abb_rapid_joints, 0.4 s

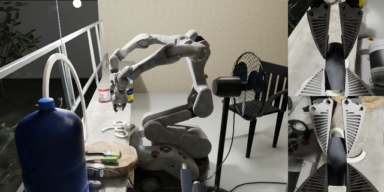R joints 28 -16 -116 -69 58 -25 52, 552 78 162, -5 42 -91, 99 13 0, 42. L joints -41 51 138 -90 -63 8 -44, 545 129 157, 8 -55 -83, -99 -13 0, 45. Camera 558 1842 877, -11 -93 -34, -99 11 0
T_ROB_R: MoveAbsJ [28.4,-15.6,-116.3,-68.9,57.5,-24.7,52.1], vmax, fine, tool0;
T_ROB_R: g_MoveTo 41.5;
T_ROB_L: MoveAbsJ [-40.7,51.2,138.2,-89.9,-63.1,8.2,-43.8], vmax, fine, tool0;
T_ROB_L: g_MoveTo 45.5;

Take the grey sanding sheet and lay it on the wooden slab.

T_ROB_R: g_MoveTo 80.0;
T_ROB_L: MoveAbsJ [-40.6,51.1,138.1,-89.8,-63.1,8.2,-43.8], vmax, fine, tool0;
T_ROB_L: g_MoveTo 41.8;
